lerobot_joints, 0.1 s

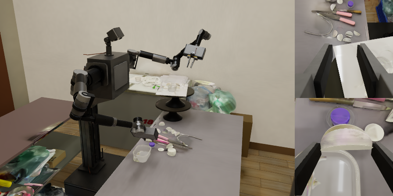R joints -16 33 -11 -100 117 44 -69, 403 -263 104, -1 65 -76, 100 4 2, 48. L joints -166 -72 119 -66 94 -118 -135, 539 264 488, -16 -57 -80, -99 7 14, 22. Camera 910 -1675 941, -32 88 -34, 94 34 0
{"right_j1.pos": -15.8, "right_j2.pos": 33.3, "right_j3.pos": -10.8, "right_j4.pos": -100.2, "right_j5.pos": 116.8, "right_j6.pos": 44.2, "right_j7.pos": -69.0, "right_grip.pos": 58, "left_j1.pos": -165.6, "left_j2.pos": -72.4, "left_j3.pos": 118.7, "left_j4.pos": -66.2, "left_j5.pos": 94.1, "left_j6.pos": -117.7, "left_j7.pos": -135.1, "left_grip.pos": 27}

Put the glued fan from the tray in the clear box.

{"right_j1.pos": -18.6, "right_j2.pos": 27.5, "right_j3.pos": -11.8, "right_j4.pos": -101.8, "right_j5.pos": 118.0, "right_j6.pos": 43.6, "right_j7.pos": -74.9, "right_grip.pos": 56, "left_j1.pos": -165.6, "left_j2.pos": -72.4, "left_j3.pos": 118.7, "left_j4.pos": -66.2, "left_j5.pos": 94.1, "left_j6.pos": -117.7, "left_j7.pos": -135.1, "left_grip.pos": 27}
